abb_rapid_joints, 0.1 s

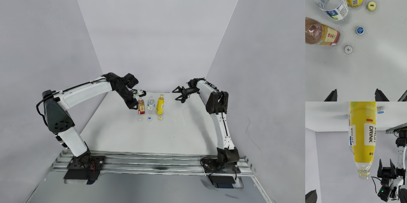R joints 7 145 140 -80 -72 96, 472 -178 191, -10 95 -31, -99 -10 3, 101. L joints -42 97 98 -69 1 16, 288 137 231, 26 -26 -93, -84 -53 -9, 48. Camera -174 13 676, 75 0 -66, 2 -100 1
T_ROB_R: MoveAbsJ [7.2,145.1,139.5,-80.2,-71.9,95.8], vmax, fine, tool0;
T_ROB_R: g_MoveTo 100.8;
T_ROB_L: MoveAbsJ [-42.0,97.4,97.8,-68.9,1.4,16.3], vmax, fine, tool0;
T_ROB_L: g_MoveTo 48.4;

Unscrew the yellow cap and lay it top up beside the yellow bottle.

Stop;
